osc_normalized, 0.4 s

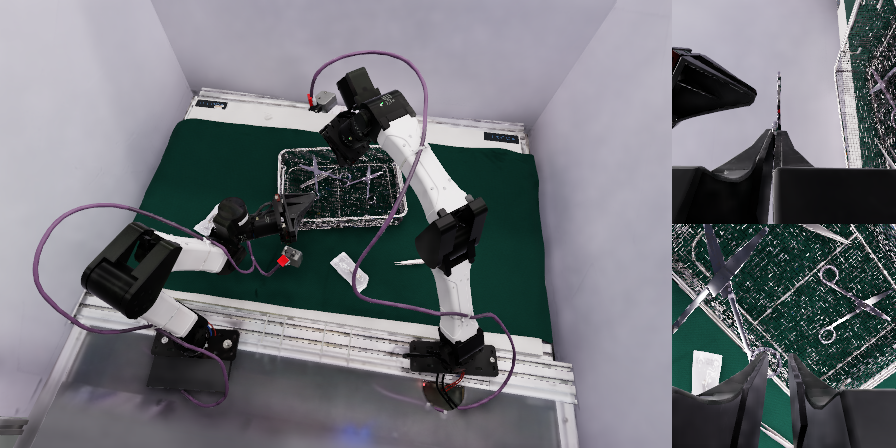R 401 -24 230, 31 44 -84, 82 -57 1, 14. L 312 49 189, 34 -94 -2, -2 1 -100, 3. Camera -159 -41 932, 48 3 -88, 6 -100 0

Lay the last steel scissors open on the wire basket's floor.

[-0.033, 0.143, -0.020, 0.081, -0.038, 0.238, 0.26, 0.006, 0.004, 0.000, 0.000, 0.000, 0.010, 1.00]
